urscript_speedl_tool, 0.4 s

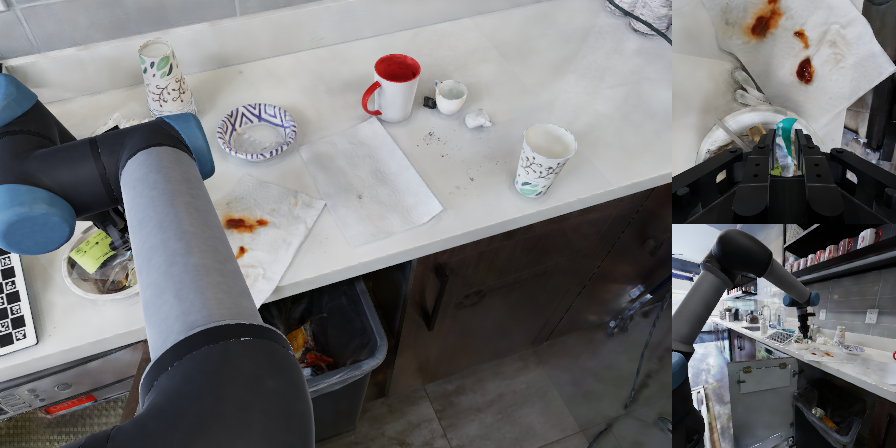R -292 655 473, 22 97 11, 47 -1 -88, 17. Camera 759, 0 80 61, 100 0 0

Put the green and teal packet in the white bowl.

speedl(in_tool([-0.009, 0.000, 0.034, 0.00, 0.00, 0.00]), a=5)
rq_move(255)
